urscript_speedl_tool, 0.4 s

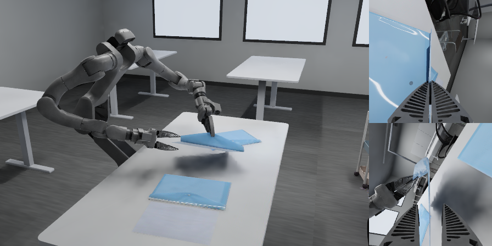R -41 712 1650, 96 23 14, -15 89 -44, 58. L 143 661 1634, 20 55 -81, 27 -83 -49, 1. Camera 838, 0 34 94, 100 0 0

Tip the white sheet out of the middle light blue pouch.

speedl(in_tool([-0.003, -0.002, 0.005, 0.01, 0.00, 0.02]), a=5) # right
rq_move(170) # right
speedl(in_tool([0.000, 0.000, 0.000, 0.00, 0.00, 0.00]), a=5) # left
rq_move(255) # left
